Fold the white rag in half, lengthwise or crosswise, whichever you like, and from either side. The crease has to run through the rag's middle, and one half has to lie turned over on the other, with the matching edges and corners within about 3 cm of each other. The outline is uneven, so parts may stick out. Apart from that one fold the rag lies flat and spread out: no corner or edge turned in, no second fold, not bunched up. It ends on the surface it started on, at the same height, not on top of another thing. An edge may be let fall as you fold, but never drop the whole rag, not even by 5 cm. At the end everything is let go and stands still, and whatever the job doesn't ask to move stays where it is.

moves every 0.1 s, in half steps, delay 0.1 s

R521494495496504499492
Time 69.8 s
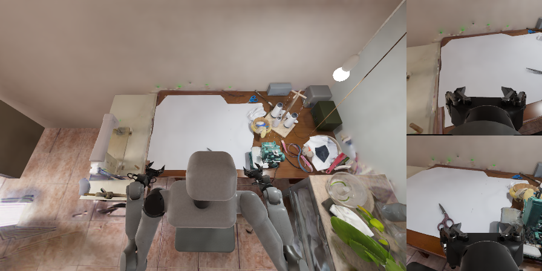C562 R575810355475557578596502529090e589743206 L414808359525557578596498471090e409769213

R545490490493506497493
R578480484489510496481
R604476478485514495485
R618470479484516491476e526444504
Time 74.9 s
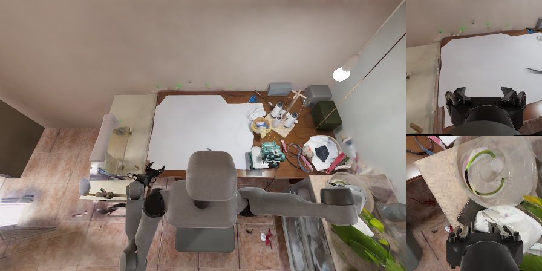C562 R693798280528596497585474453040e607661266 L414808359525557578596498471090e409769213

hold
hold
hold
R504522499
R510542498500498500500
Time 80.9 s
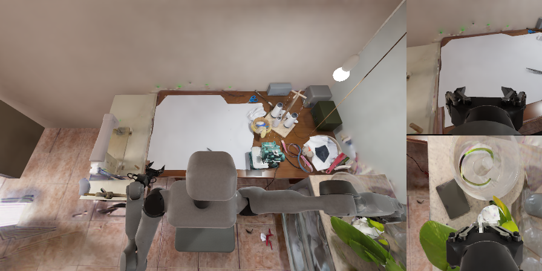C562 R710780267527596496596474503010e608661272 L414808359525557578596498471090e409769213

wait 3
R490522502
R482544504
R472558504
R472558504500502502491
R472552504500506502491
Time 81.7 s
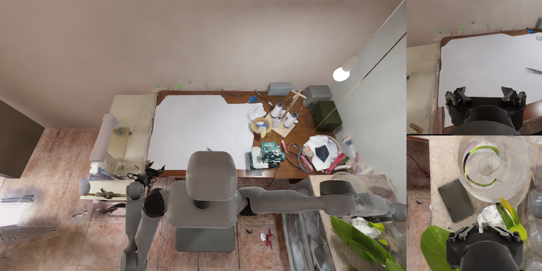C562 R708788268527596496596473503010e609662272 L414808359525557578596498471090e409769213

R473544506502508502491
R477534507502506502491
R485518506
R489514505500502500491e502502489
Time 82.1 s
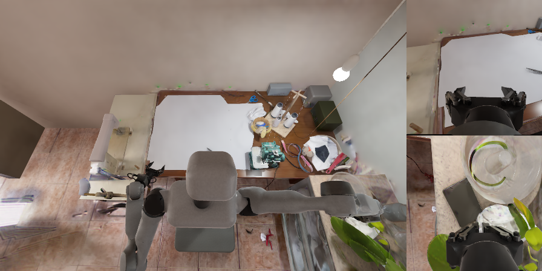C562 R703796268527596496596473498010e610664272 L414808359525557578596498471090e409769213

R491516504502504500491e501502487
R488518509
R491514504502504500491
R490514502
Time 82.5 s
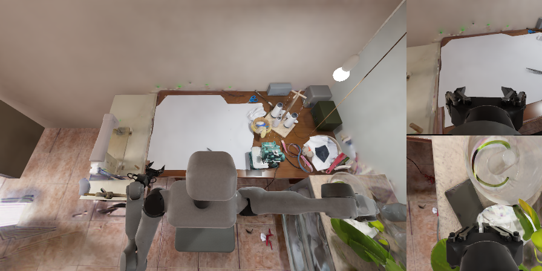C562 R702798269527596496596473496010e610664270 L414808359525557578596498471090e409769213

R490512502
R490512502500502502491
R492510502
R494508501
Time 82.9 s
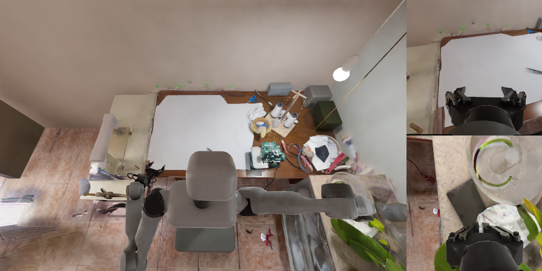C562 R701801269527596496596473495010e610665270 L414808359525557578596498471090e409769213

R496504501
hold
hold
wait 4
R498502502504514499491
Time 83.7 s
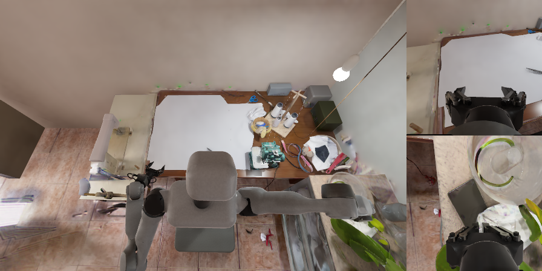C562 R700801269526596496596473495010e611665270 L414808359525557578596498471090e409769213

R497504503508528498491
R495506505510532498491
R495506505510530498491
R488506511508524498491
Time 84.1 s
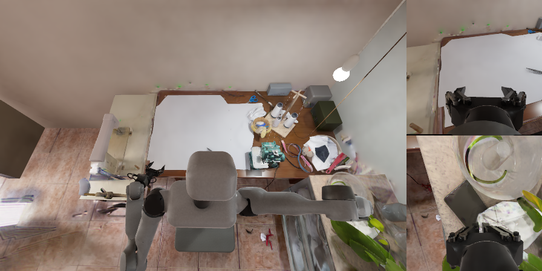C562 R699802269527596496593473475010e611665269 L414808359525557578596498471090e409769213

R484504512506518499491
R488502511504510499491
R492500508504506499491
R489500507
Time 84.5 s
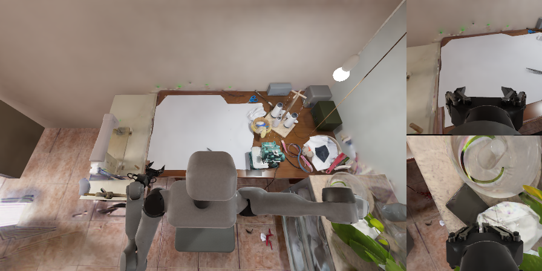C562 R697803270527596496589473463009e610665267 L414808359525557578596498471090e409769213

R489500507502504500491
R487500507502506500491
R488502509
R491500506
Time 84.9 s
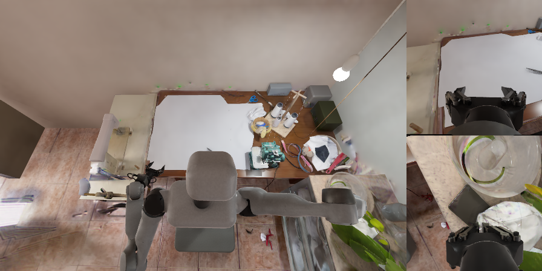C562 R695804271528596497587473459009e609664266 L414808359525557578596498471090e409769213

R497500503
hold
hold
hold
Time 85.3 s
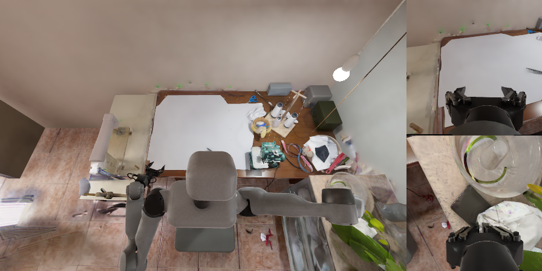C562 R694804272528596497587474459009e609663266 L414808359525557578596498471090e409769213

R508476498498496500491
R516452498496490501491
R529436493496490499491
R531436491498490498491
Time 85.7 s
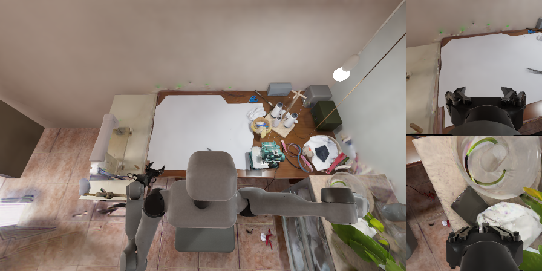C562 R695799272526596497590475463009e607662267 L414808359525557578596498471090e409769213

R532438488498492498491
R532438487
R534440486497498497491e488490492
R532440487e490492490
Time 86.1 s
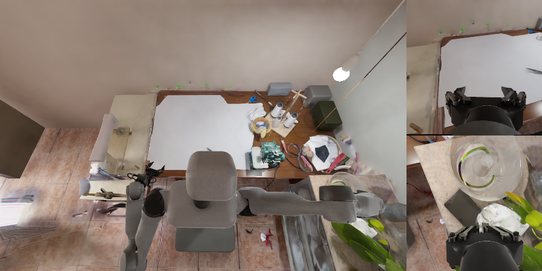C562 R700787270526596496591474468009e604659268 L414808359525557578596498471090e409769213

R519464496
R512484497
hold
hold
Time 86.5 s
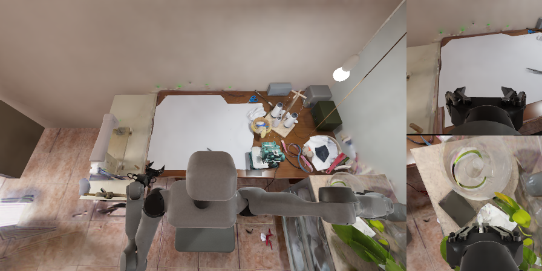C562 R703781269527596496591473468009e603658266 L414808359525557578596498471090e409769213

hold
hold
R510484490500498500491
R520468479
R533458472
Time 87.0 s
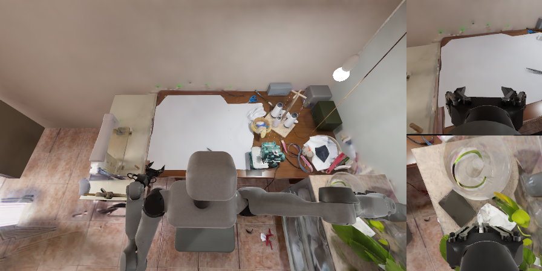C562 R704780268527596497591474469009e603658266 L414808359525557578596498471090e409769213

R537458473
R540460476
R540464478
R527478485
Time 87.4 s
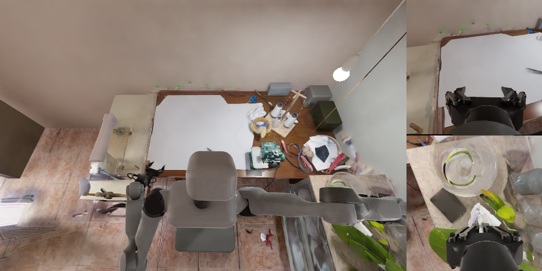C562 R711771263527596497591473469009e604659266 L414808359525557578596498471090e409769213

R511494493
hold
hold
hold
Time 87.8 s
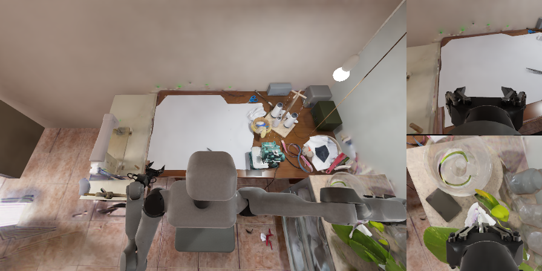C562 R713769262527596496591473469009e606661266 L414808359525557578596498471090e409769213

R525498482
R549494464
R542496468
R542502470
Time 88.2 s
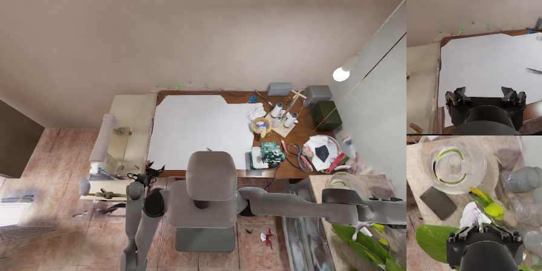C562 R718769258527596496591473469009e609664266 L414808359525557578596498471090e409769213

R552504466
R543504472
R543512474
R552518469
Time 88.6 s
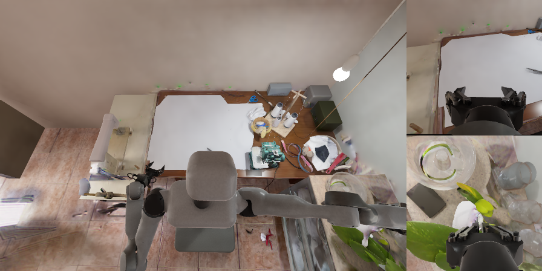C562 R727769252527596497591473469009e615672265 L414808359525557578596498471090e409769213

R542516476
R539530481
R544538476
R533534482
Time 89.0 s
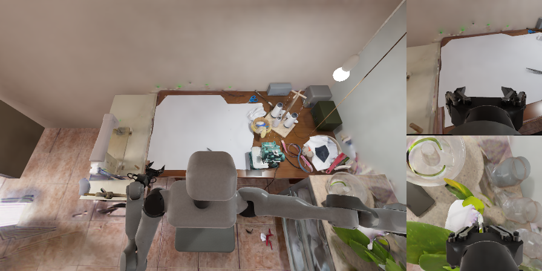C562 R735772247527596496591473469009e622683264 L414808359525557578596498471090e409769213

R521540493
R517540492500498498491
R513540495
R509530496
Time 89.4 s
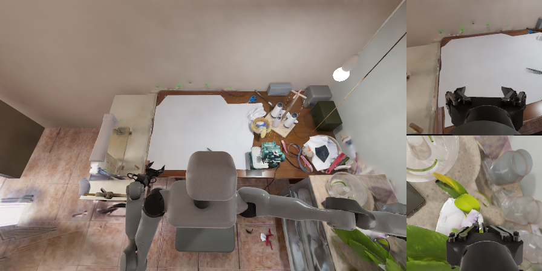C562 R740780244528596496591472470009e626693263 L414808359525557578596498471090e409769213

R507522496
R502520500
R500518500
R500516500
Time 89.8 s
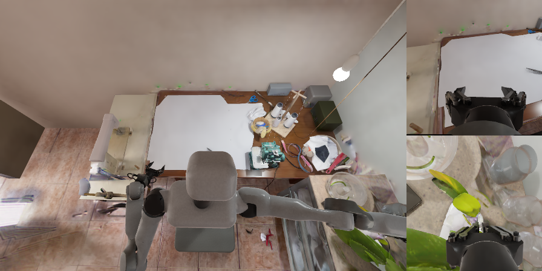C562 R741784244528596496591472470009e628696262 L414808359525557578596498471090e409769213

R500516500
R500514502
R500514500
R498514500
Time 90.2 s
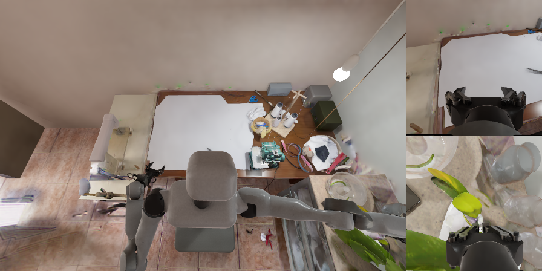C562 R741787243529596496591472470009e628697262 L414808359525557578596498471090e409769213

R498510502
R497508503
R497506503
R497506503
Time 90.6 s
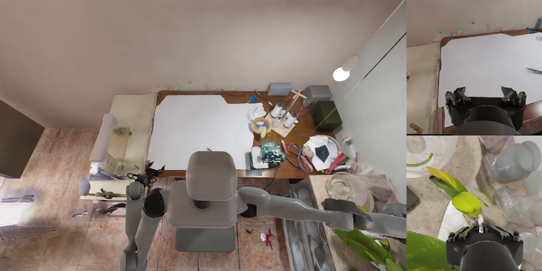C562 R742787243529596496591471470009e628698262 L414808359525557578596498471090e409769213

R497506503
R497504503
R497504503
R498504502
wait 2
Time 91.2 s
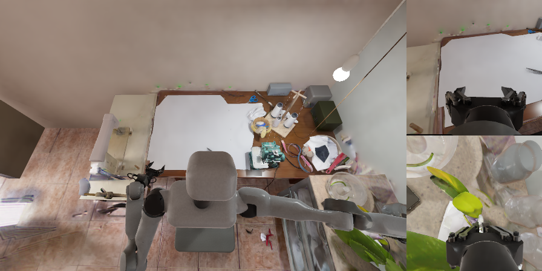C562 R741788243528596496591472470009e628698262 L414808359525557578596498471090e409769213

hold
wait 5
R512500491499500494514
R527502482497500488514
R531504476497502486513
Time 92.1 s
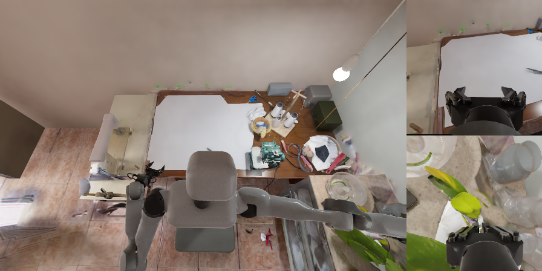C562 R743789243531595496590469470014e628698262 L414808359525557578596498471090e409769213

R533502474497502486506
R535500473496500484500
R537498473496500484500
R505470485499502496514
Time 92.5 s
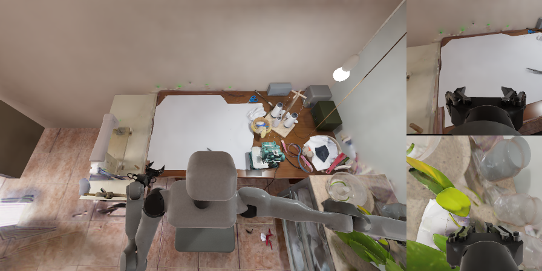C562 R749790239540592494587460471023e628699261 L414808359525557578596498471090e409769213

R481440498501500506514
R469422499501500506524
R463422500499502506517
R448438506500502508530
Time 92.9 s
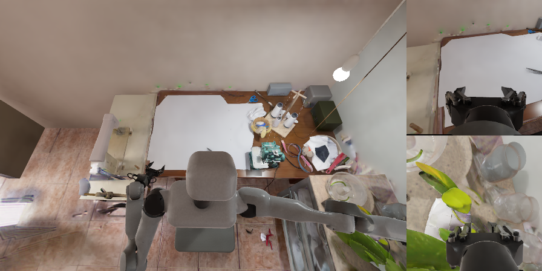C562 R744782240535593495589465471044e626693260 L414808359525557578596498471090e409769213

R450448505499500504522
R454458504501500504514
R477470499
R484476500498502500520
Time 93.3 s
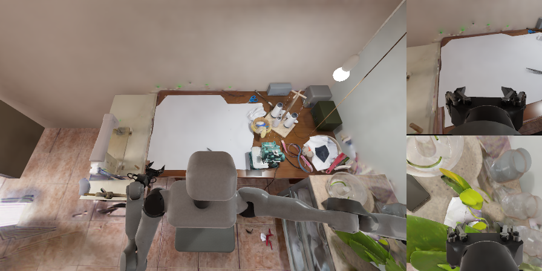C562 R734775242530595496591470470069e621681261 L414808359525557578596498471090e409769213

R480480503498502502520
R480476503500500500514e482474492
R485476499e483476489
R488480503500500500500
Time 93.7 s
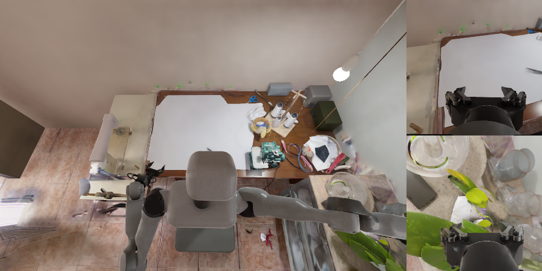C562 R730773243528596496591472470088e618677261 L414808359525557578596498471090e409769213

R492482500
R493484497
R493484497500502500500
R493484497
